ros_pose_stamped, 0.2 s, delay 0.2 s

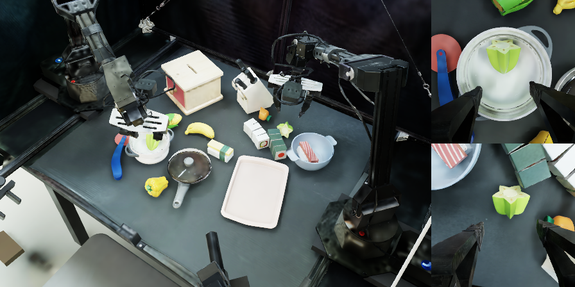R 241 -140 81, -19 -7 -98, -30 95 -1, 56. L -82 142 86, 36 17 -92, 42 -91 0, 51. Camera -605 -449 915, 55 37 -75, 57 -82 1
right_pose: {position: {x: 0.2411, y: -0.1401, z: 0.0812}, orientation: {x: 0.153, y: -0.983, z: 0.020, w: 0.098}}
right_gripper: {position: 0.0565}
left_pose: {position: {x: -0.0816, y: 0.1416, z: 0.0860}, orientation: {x: -0.957, y: -0.210, z: -0.197, w: 0.045}}
left_gripper: {position: 0.0506}

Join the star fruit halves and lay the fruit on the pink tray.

right_pose: {position: {x: 0.2401, y: -0.1391, z: 0.0800}, orientation: {x: 0.156, y: -0.983, z: 0.016, w: 0.095}}
right_gripper: {position: 0.0560}
left_pose: {position: {x: -0.0815, y: 0.1416, z: 0.0860}, orientation: {x: -0.957, y: -0.210, z: -0.197, w: 0.045}}
left_gripper: {position: 0.0503}
